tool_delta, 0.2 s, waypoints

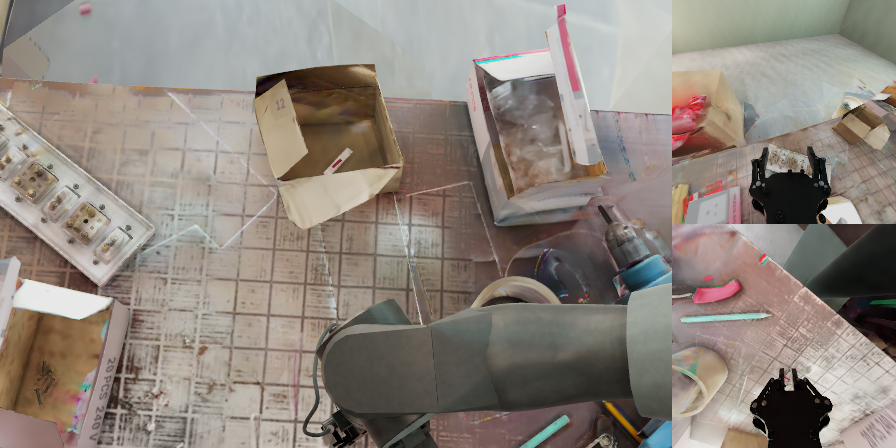R 31 930 114, 0 100 1, -86 0 -52, 13. L -326 736 351, 30 56 77, 94 -2 -35, 70. Camera 949, 0 95 31, 100 0 0

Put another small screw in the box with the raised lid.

R502501505500500500499
